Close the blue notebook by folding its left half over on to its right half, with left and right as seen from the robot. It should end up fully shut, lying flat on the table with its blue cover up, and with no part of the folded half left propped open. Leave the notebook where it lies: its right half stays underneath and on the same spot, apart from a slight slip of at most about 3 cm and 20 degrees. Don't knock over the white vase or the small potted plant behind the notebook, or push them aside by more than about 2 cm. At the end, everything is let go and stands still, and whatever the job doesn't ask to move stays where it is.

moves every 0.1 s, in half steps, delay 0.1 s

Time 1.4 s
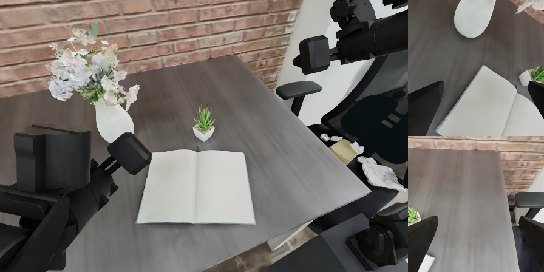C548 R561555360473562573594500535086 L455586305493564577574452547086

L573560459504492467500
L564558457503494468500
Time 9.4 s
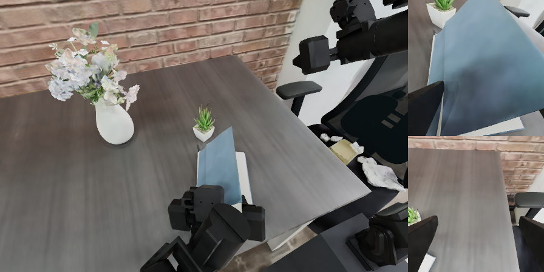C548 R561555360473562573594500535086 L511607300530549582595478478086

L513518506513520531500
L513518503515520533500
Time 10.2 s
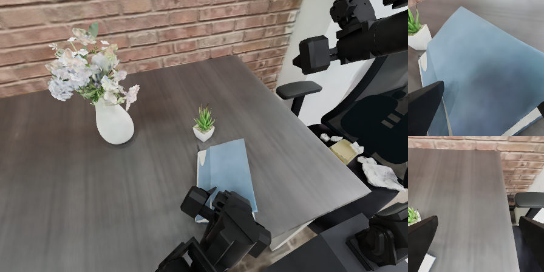C548 R561555360473562573594500535086 L517614301532549581584524452086

L510508503516520531500
L512508502516520531500
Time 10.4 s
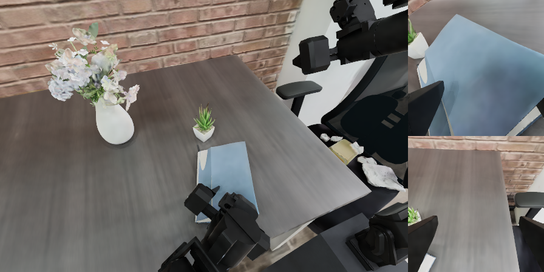C548 R561555360473562573594500535086 L518615301533548581577535447086

L509504489511518527500
L506502479505516525500
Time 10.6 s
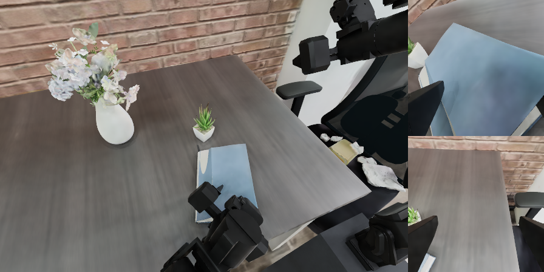C548 R561555360473562573594500535086 L519616301534548581569546444086

L504502473501512514500
L502502473501508506500
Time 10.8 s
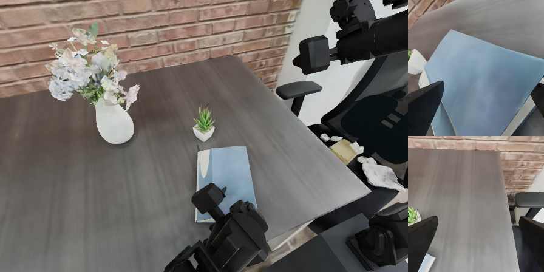C548 R561555360473562573594500535086 L520616299535549580562551441086

L500500482
L500498484501504498500
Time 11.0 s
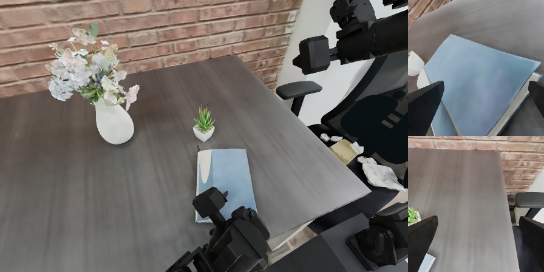C548 R561555360473562573594500535086 L520616296536550579560552439086

L500498482
L499498479500504500500
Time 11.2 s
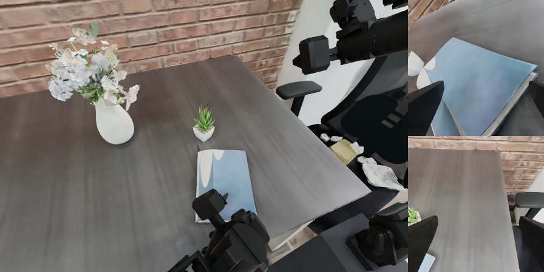C548 R561555360473562573594500535086 L520616295537549579560552439086

L501490480497504500500
L498484480496504502500
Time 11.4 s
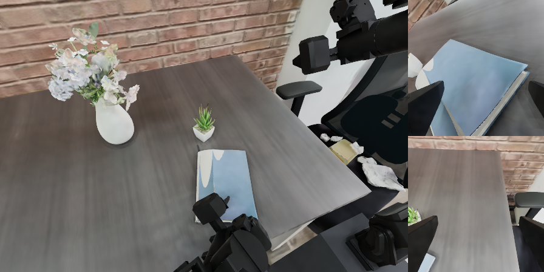C548 R561555360473562573594500535086 L521616293539549578559552438086

L500480482495504503500
L501476483495502503500
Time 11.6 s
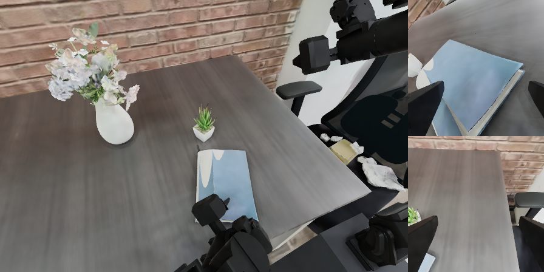C548 R561555360473563573594500535086 L520614291539551577557552436086

L500474487
L500472490496500502500
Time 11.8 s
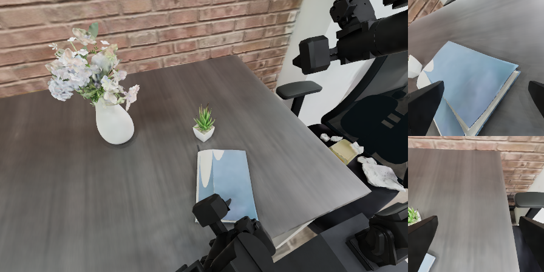C548 R561555360473563573594500535086 L520611289539552575556551435086

L500484497
L500494500
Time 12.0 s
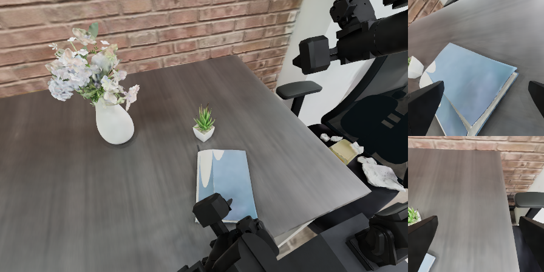C548 R561555360473563573594500535086 L521609288539554575556551435086

hold
hold
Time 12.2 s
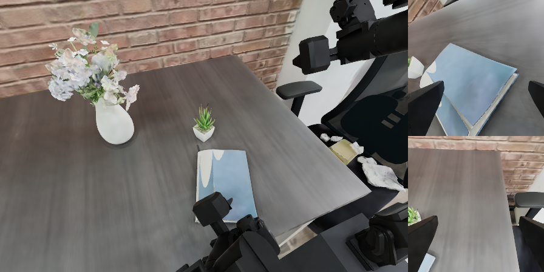C548 R561555360473563573594500535086 L521608288539554575556550434086

hold
hold
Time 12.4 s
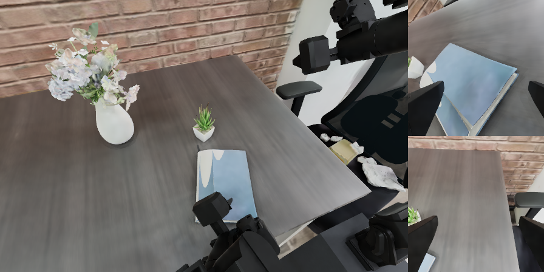C548 R561555360473563573594500535086 L521608288539554575556550434086

hold
hold
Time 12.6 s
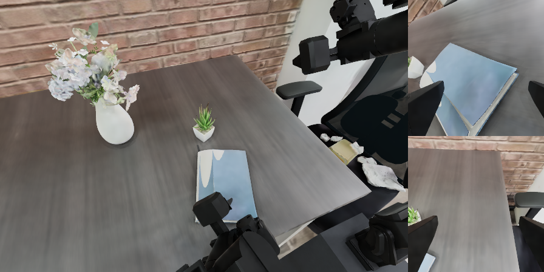C548 R561555360473563573594500535086 L521608288539554575556550434086

hold
hold
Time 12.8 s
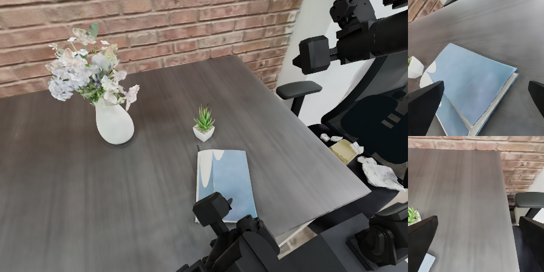C548 R561555360473563573594500535086 L521608288539554575556550434086

hold
hold
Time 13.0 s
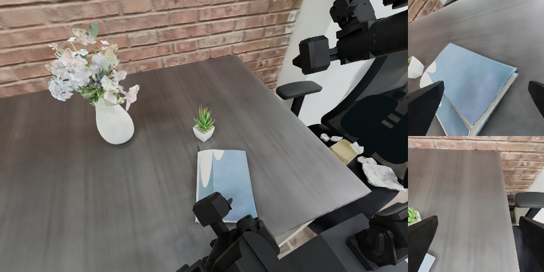C548 R561555360473563573594500535086 L521608288539554575556550434086

hold
hold
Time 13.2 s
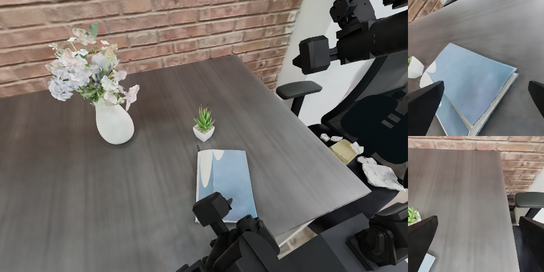C548 R561555360473563573594500535086 L521608288539554575556550434086

hold
hold
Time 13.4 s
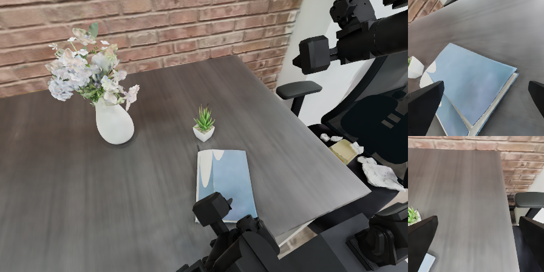C548 R561555360473563573594500535086 L521608288539554575556550434086

done
